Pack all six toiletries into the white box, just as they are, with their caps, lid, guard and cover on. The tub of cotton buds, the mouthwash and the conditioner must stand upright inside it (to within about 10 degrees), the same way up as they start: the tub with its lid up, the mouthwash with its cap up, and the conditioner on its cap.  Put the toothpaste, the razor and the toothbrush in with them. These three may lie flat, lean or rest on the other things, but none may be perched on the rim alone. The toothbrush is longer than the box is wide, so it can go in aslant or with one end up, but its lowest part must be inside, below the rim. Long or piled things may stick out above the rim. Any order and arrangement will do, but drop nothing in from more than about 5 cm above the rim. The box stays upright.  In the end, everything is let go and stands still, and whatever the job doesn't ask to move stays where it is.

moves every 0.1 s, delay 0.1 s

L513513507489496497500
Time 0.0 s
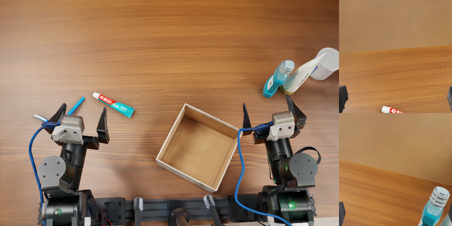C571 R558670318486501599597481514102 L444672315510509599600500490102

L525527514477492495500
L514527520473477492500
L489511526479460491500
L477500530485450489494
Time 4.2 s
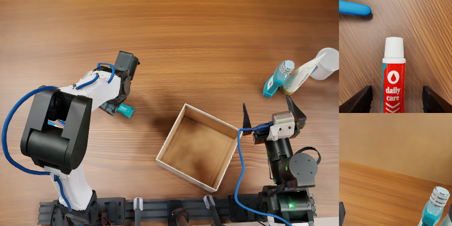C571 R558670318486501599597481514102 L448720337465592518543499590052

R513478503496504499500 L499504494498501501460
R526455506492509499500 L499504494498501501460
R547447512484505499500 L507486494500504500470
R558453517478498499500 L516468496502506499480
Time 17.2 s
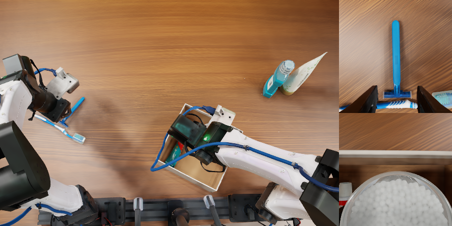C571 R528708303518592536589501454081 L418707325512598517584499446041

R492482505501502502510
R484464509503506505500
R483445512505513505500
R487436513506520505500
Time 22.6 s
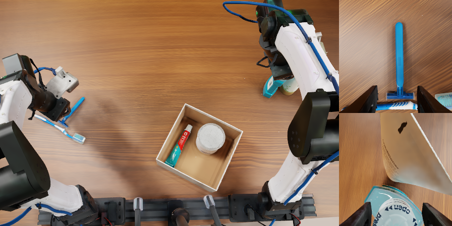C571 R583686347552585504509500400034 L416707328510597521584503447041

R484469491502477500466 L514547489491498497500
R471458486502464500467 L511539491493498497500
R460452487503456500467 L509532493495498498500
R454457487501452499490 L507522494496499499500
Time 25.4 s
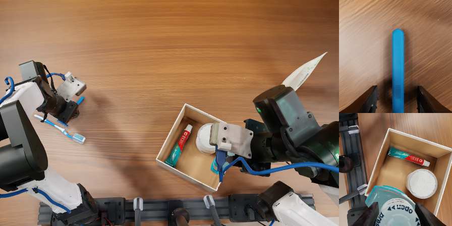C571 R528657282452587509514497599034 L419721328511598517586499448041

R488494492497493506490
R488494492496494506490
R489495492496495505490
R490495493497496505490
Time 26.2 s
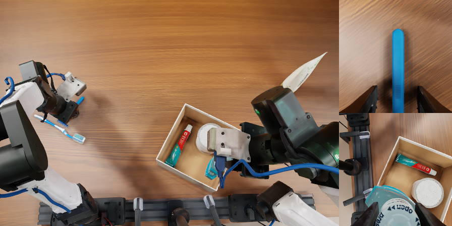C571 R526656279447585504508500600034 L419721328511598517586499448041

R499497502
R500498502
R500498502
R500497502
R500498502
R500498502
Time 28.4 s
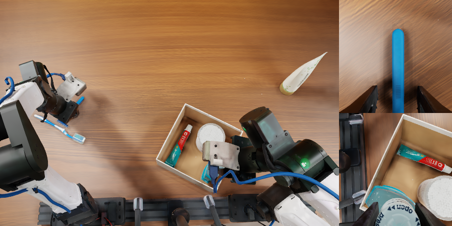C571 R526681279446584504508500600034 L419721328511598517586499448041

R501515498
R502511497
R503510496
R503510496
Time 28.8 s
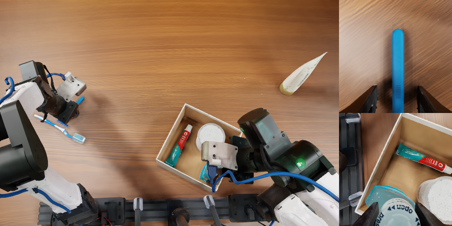C571 R525682279446584505508499600034 L419721328511598517586499448041

R503509495
R503509495
R503509495
R502509496
R501506497
R500502498
hold
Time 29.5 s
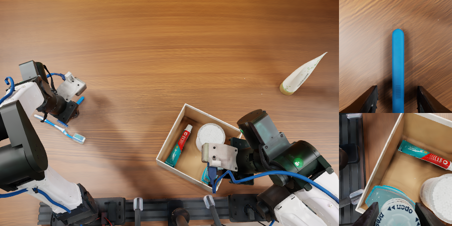C571 R526684278447585503507501600034 L419721328511598517586499448041

hold
hold
R500500500501500500514 L500500500500500500460
R500500500501500500512 L500500500500500500460
R508481507503503502510 L502480505504501502484
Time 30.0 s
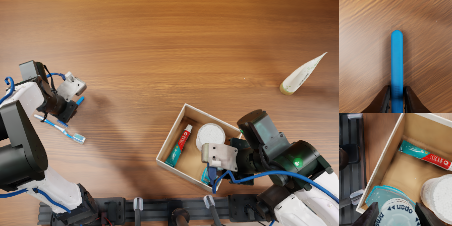C571 R525684279446584504507500600045 L419720329512598518586499448010

R518464513505507502500 L505461511507502504491
R531449517507511502500 L519443505507501505491
R538443517509513503500 L528432502508500505491
R544453521510519506500 L544435498509498504491
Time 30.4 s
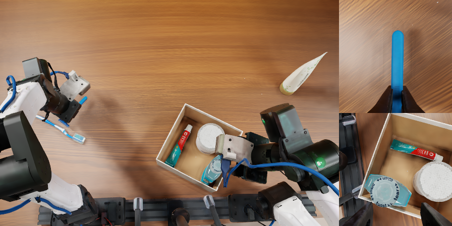C571 R536672281446583513525501597045 L427710326510598516583500444010

R545463527511524509500 L554444495509496504491
R539473534512524511500 L562449493508494503491
R534476539514521512500 L563453490507491502491
R529476540514522513500 L561457488505488502491
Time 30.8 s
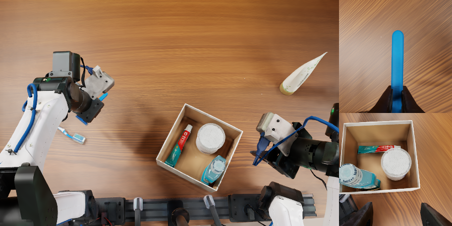C571 R551663292447575539558498582045 L449696321508598520580505440010

R529474542515525513500 L561457490506487502491
R526474540512527514500 L562461489506486502491
R523476538508529518500 L562466487506485503491
R516481529503525519500 L563475485506484503491
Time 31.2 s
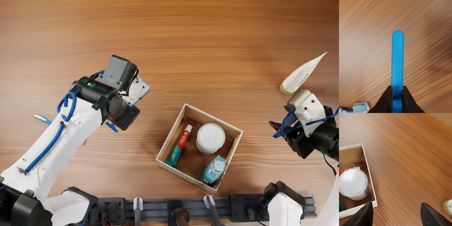C571 R562654308456559568576485563045 L472687313504598520580509441010

R511488520498522519500 L563485484506483504491
R505497510494515516500 L560495483506482503491
R502503503493510512500 L558500484507481503491
R500506499493506508500 L548503488508481501491
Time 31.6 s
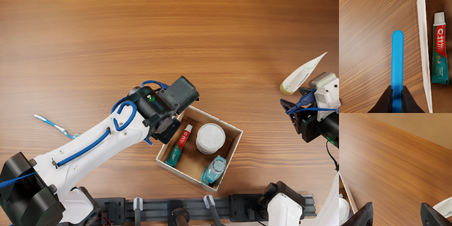C571 R565649313460551576587494549045 L495688304495598520583515447010

R500506499495503505500 L540504492508483500491
R500506499496502503500 L523500500508484499491
R500506499496502502500 L513495506508485498491
R500506499496502502500 L506491509507489497491
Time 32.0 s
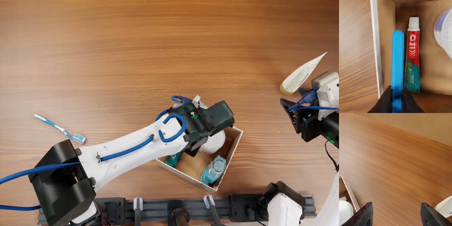C571 R565650313460551576588498548045 L503693299489597522589520458010

R500505499497501501500 L505489510506493497491
R501504499 L505489509506496497491
R501503500 L505489508505497498491
R501502500 L505489508505498498491
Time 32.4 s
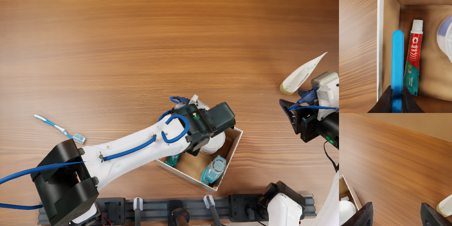C571 R565650313460552575588500547045 L503693300489597523591520463010

L505489508504498498491
L504491506504499498491
L501494504
L500496502
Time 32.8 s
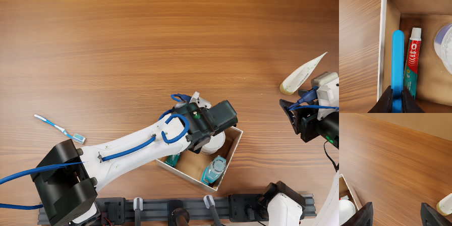C571 R565651313461553575589500546045 L504691302490596526591520465010

L500497501
L501497500
L501497500
L500498500
L500498500
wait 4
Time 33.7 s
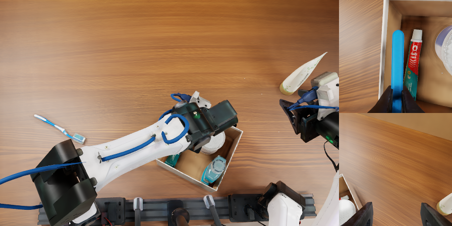C571 R565651313461553575589500546045 L505690302490596527592520465010

hold
hold
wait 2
L497517497498500503491
L494533495496500506491
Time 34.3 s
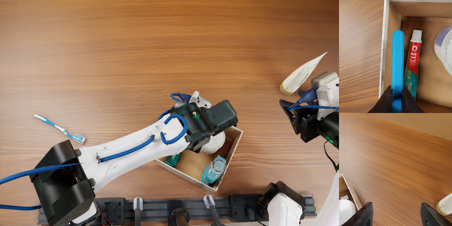C571 R565651313461553575588500547045 L505690302491596528592519465010

L491548494496500507491
L487560492495500509491
L487559492495500508491
L488554493496500507491
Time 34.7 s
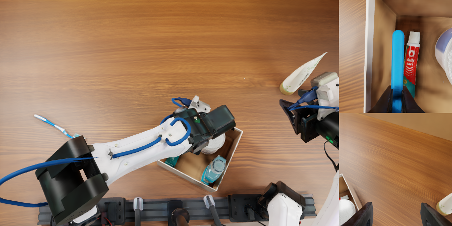C571 R565651313461553575588500547045 L505702302490596528592519465010

L490544494497500505491
L491537495497500504491
L494526496498500503491
L497518498499500502491
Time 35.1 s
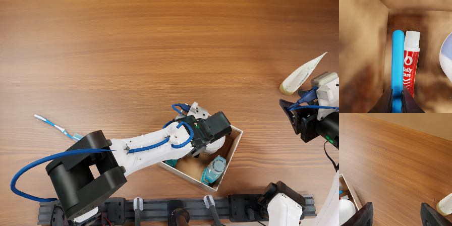C571 R565651313461553575588500547045 L506710303492596529592518465010

L495515497498500503491
L492516495497500504491
L491516495497500505491
L490516495497500505491
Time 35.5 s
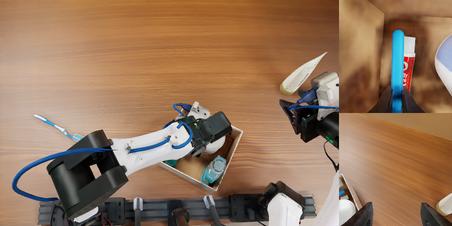C571 R565651313461553575588500547045 L508710303494595530592517465010

L490516495497500505491
L491516495497500505491
L491513495497500504491
L494508497
L497505498
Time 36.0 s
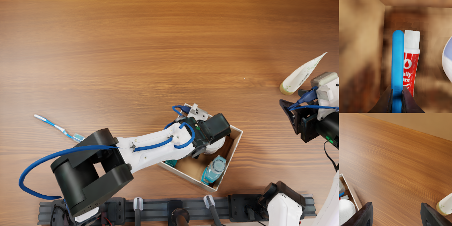C571 R565651313461553575588500547045 L506713303491596528592519465010

L497504497
L497504497499500501514
L497504497499500501512
L509482498501501497509
L523457501503501493500
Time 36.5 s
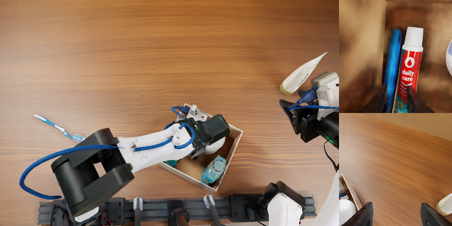C571 R565651313461553575588500547045 L505714302490596528591520465021

L530431501504501491500
L535412503505500488500
L521406505505497489500
L507409506504495490500
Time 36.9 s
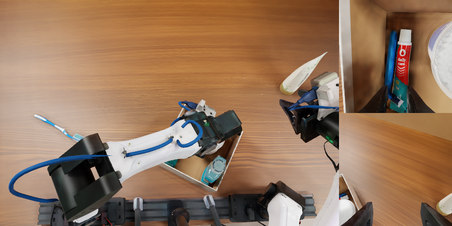C571 R565651313461553575588500547045 L510694301490596527591520463021

L473432504501484493500
L447451503499475493500
L425472506498466492500
L416488506498462491500
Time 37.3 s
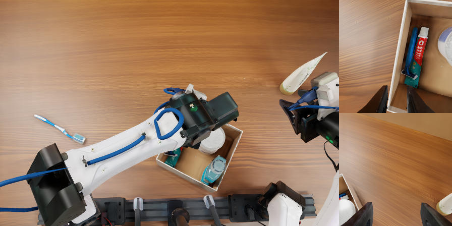C571 R565651313460553575588500547045 L495678302487596524597518482021

L415500503498461491500
L418504502497462491500
L423509501497463491505
L427514503498464490505
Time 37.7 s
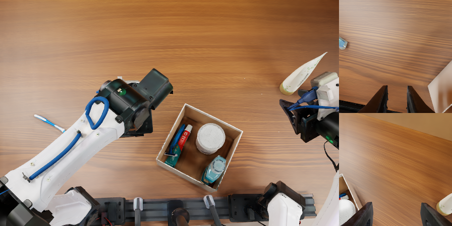C571 R565651313460553575588500547045 L464681304484598513596513526023

L431523503496466491505
L433530503494468491500
L437533504495471490500
L439534505495473490500
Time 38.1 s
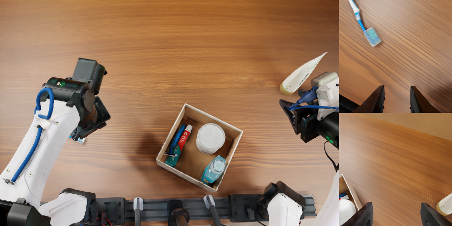C571 R565651313460553575588500547045 L439691307488599502576508565027

L440530511498475490506
L440526517501475491506
L448522517502479492505
L454516519503482493500
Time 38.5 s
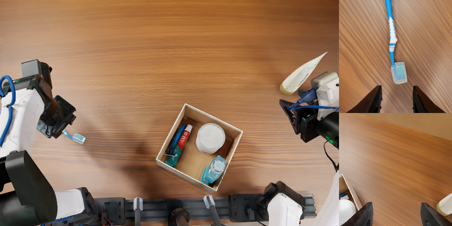C571 R565651313460553575588500547045 L417704309497600495551506586034

L470505520506488496506
L483499519507493498505
L493493514506497499500
L495492513505498499500
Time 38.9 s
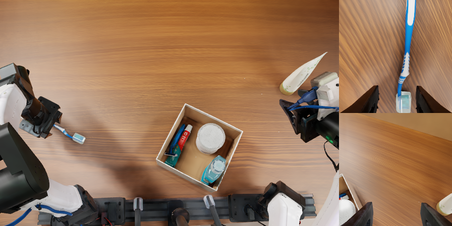C571 R565651313460553575588500547045 L411708311500600495542504591039

L495491512505499500500
L495491512505499500500
L495491512505499500500
L495491512505499500500
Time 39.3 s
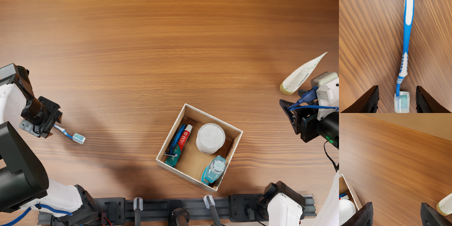C571 R565651313460553575588500547045 L411708311501600496542503591039

L495492509504499500500
L498495505
L499497503
L500498502
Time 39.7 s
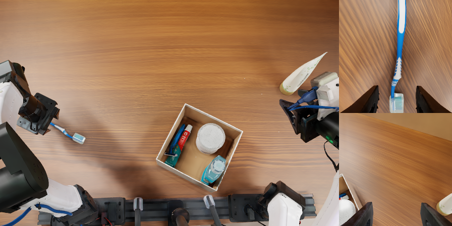C571 R565651313460553575588500547045 L410707314501600499541500591039

hold
hold
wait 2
L503514494497501499500
L507529489495501498500
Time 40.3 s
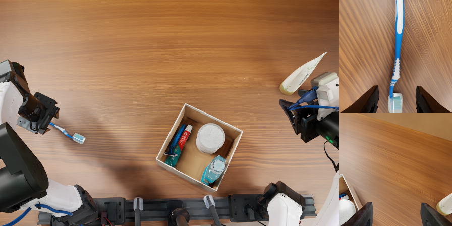C571 R565651313460553575588500547045 L409706314501600500541499591039

L507539487494501497500
L510544482492501496500
L507535487495501498500
L505527490497501499500
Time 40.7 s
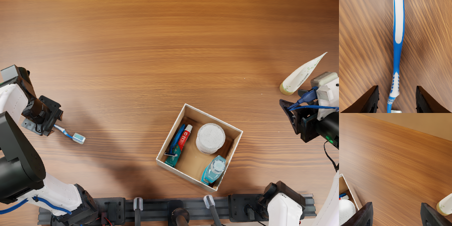C571 R565651313460553575588500547045 L409717315501600500541500591039

L504517494499501499500
L503512495499501500500
L504509493
L505509490497501499500
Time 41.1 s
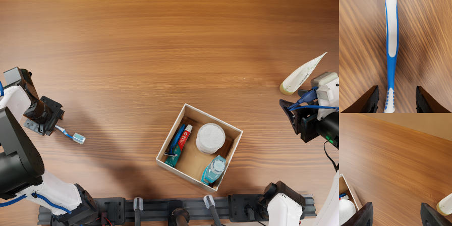C571 R565651313460553575588500547045 L408718317499600503541497591039

L506510489496501498500
L507510489496501498500
L507509489496501498500
L506509489496501498500
L506508491497501498500
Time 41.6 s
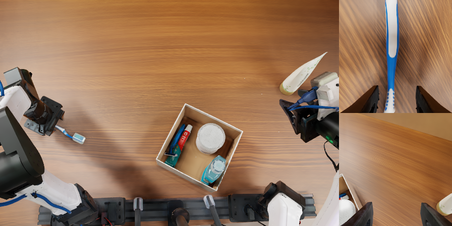C571 R565651313460553575588500547045 L409719316500600502541499591039

L504505494
L502503497
hold
hold
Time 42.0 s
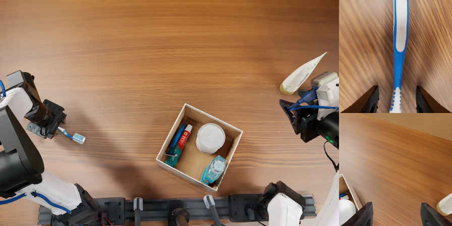C571 R565651313460553575588500547045 L410721314501600500542500591039

hold
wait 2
R511503514495499499500 L500500500500500500462
R523505527490498497500 L500500500500500500462
R540511543484496491500 L506484502503506503485
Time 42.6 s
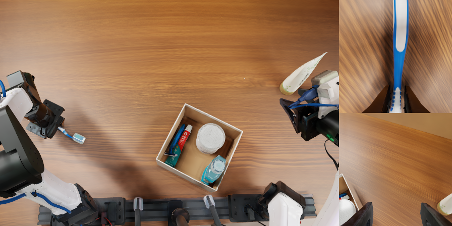C571 R568652317458556571588505548045 L410721314502600500542499591009

R551516551482495485500 L512468504506511505492
R559519553482494479508 L528450505510518507492
R562522552481494476508 L539439508513523509492
R558519543483494476519 L549435507513526510492
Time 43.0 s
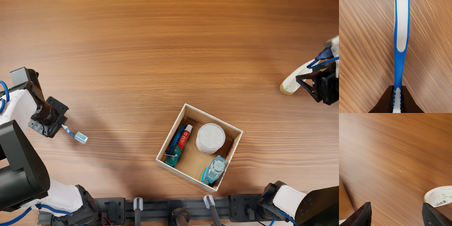C571 R584659335461575552586509551052 L419709316499600508556494582009

R554518535484494478515 L551436506513526511492
R540513517487496482540 L551437504513525510492
R530508506491497485535 L550434505514524510492
R517502499495498489518 L551433505515523510492
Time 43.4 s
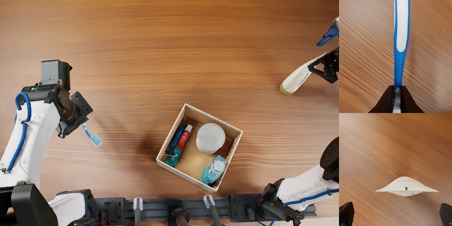C571 R597666343470588537585507553100 L439692313497598517581493558009

R511498501498498491500 L552433504515522509492
R507498501499499494500 L554441500514521509492
R505499502500499496500 L556447499513521509492
R505499502500499496500 L560457495513522510492
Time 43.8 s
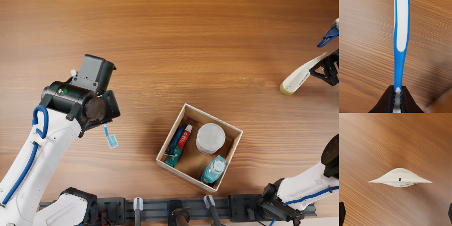C571 R598666342474590535585504553101 L460676311496596527596496528009

R504499502500499497500 L562465494514523511492
R504498502500499497500 L561482490514523512492
R502499502 L559493488514523513492
L555505490515522512492
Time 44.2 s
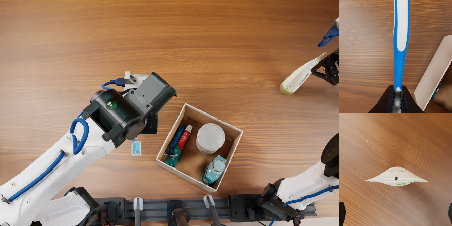C571 R599665343476591535584501554101 L483673305495593535599508493009

L555511494516521509492
L545512497516517507492
L535515498514515507492
L520505504512509505492
